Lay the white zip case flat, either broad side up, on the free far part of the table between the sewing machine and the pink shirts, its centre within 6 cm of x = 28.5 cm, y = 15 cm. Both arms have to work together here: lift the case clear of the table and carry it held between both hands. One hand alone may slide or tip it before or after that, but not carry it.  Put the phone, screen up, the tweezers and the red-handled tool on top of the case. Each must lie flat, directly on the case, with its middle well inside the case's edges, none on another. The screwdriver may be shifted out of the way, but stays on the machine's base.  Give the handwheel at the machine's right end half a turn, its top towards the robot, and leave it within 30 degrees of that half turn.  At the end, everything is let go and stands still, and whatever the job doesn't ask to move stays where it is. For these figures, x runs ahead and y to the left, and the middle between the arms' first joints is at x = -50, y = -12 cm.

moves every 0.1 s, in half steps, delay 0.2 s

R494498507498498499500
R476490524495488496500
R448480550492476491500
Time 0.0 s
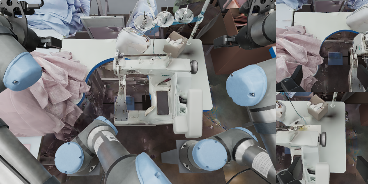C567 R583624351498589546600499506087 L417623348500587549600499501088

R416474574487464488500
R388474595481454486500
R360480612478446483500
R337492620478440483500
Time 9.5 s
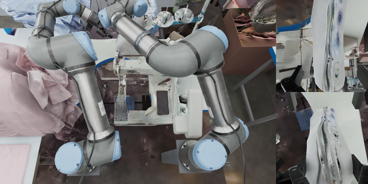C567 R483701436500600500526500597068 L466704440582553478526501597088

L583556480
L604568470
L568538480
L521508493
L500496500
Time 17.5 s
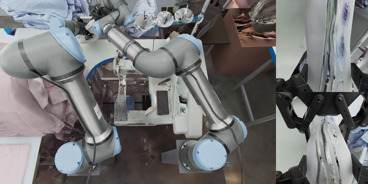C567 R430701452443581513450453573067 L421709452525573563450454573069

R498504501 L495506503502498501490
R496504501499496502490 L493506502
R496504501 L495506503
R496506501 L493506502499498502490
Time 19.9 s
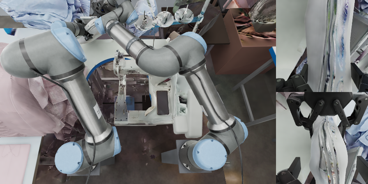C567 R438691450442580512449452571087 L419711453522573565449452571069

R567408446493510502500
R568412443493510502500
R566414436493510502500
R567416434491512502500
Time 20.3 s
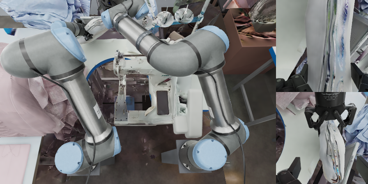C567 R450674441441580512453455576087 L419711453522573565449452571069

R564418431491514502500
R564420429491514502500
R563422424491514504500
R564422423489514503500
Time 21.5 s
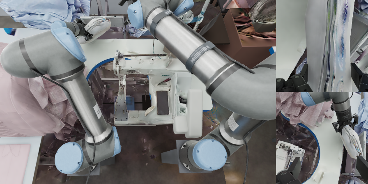C567 R483634399441580512478470593087 L419711453522573565449452571069

hold
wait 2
L509508496502502507490
L519514491504504514490
L527520487505504518490
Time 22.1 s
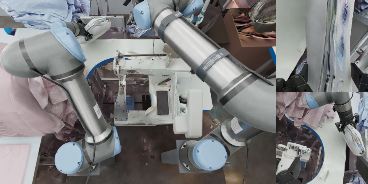C567 R485631396441580512480471594087 L420711453521572566450450571069

L527520487505504518490
L522518490502504513490
L520520487502504513490
L521522485504504516490
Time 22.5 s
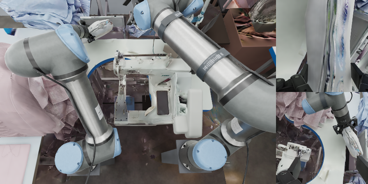C567 R485631396441580512480471594087 L424713451515572568457443570069

L525526484505504520490
L525528484503504520490
L516524486501504513490
L515524485502504513490
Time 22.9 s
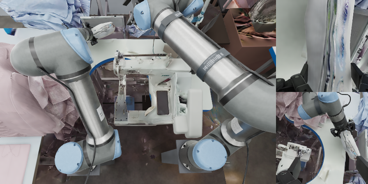C567 R485631396441580512480471594087 L428716450509570570466436569069

L517528484502504515490
L521532483503504520490
L520532483501504517490
L515528485501502513490
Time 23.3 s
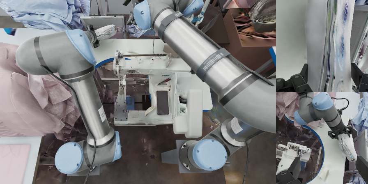C567 R486631396441580512480471594087 L432718448505569573475431567069

L511526484501502511490
L510528486501502513490
L511528484501502513490
L510526486501502513490
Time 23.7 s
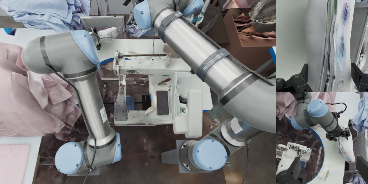C567 R486631396441580512480471594087 L435721446500566575483426565069

L508526486499502510490
L510524488500502508490
L507522490498502506490
L505520489498500506490
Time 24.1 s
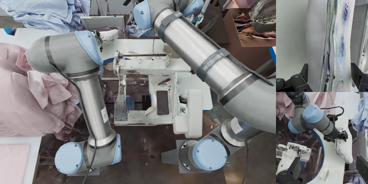C567 R486631396441580512480471594087 L436723445497565576489424564069

L505520489498502508490
L505518489500500508490
L505518491500502506490
L505516491500500506490
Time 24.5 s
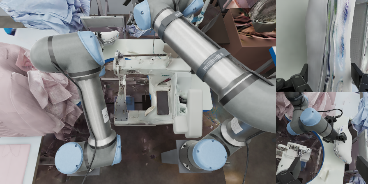C567 R486631396441580512480471594087 L437725444495564577493423563069

L504514493
L504512493498500506490
L504512493
L504512493499502504490
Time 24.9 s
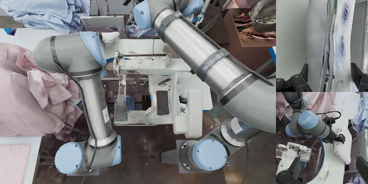C567 R486631396441580512480471594087 L438726443493563577496422563069

L504510493499502504490
L504510493501502504490
L504510493
L506510493501500504490
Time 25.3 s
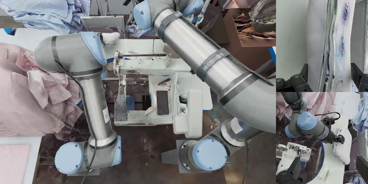C567 R486631396441580512480471594087 L438727443492562578499422562069

L505508495
L505508495498502506490
L505508495
L506508493501502504490
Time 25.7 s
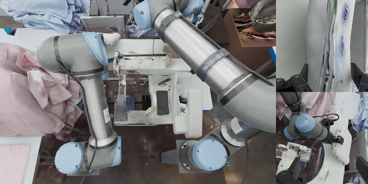C567 R486631396441580512480471594087 L439728442491562578501421562069

L505506495
L504506495
L502504499
L502502499
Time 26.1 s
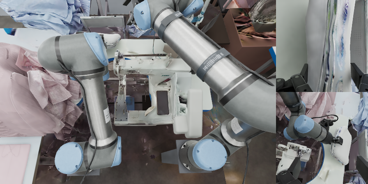C567 R486631396441580512480471594087 L440729442490561579503421561069

L502502499
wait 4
L500510492500500500519
L498520485500500500519
L497530480500500500519
L494530484500500500514
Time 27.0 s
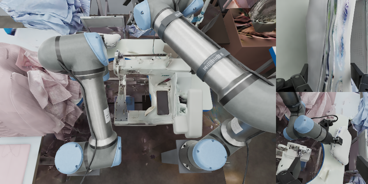C567 R486631396441580512480471594087 L440730440490561579503421562074

L494526484
L495518488
L498518487
L498520485
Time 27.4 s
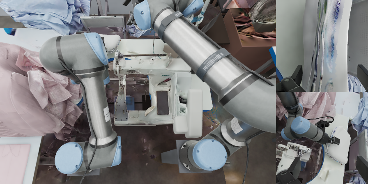C567 R486631396441580512480471594087 L439735437490561578503421562088

L497524480
L497524480
L497524480
L498518487
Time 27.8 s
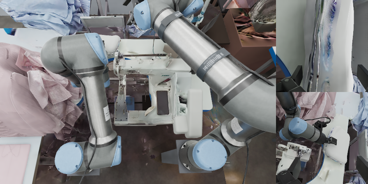C567 R486631396441580512480471594087 L439739434490561578503421562088

L498520487
L498522487
L497522489
L497494480
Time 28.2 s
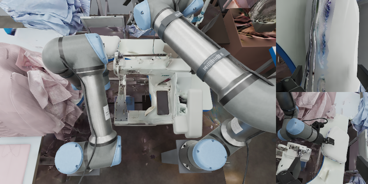C567 R486631396441580512480471594087 L439743431490561578503421562088

L499472473
L504432451
L506410441
L504388455489500501500
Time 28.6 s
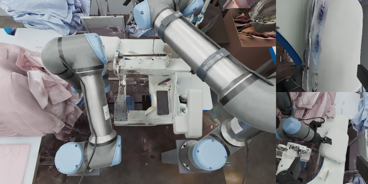C567 R486631396441580512480471594087 L440740426490562578503422562088

L502384480477500500500
L502376492471500500500
L504380487473500501500
L507380483477500502500
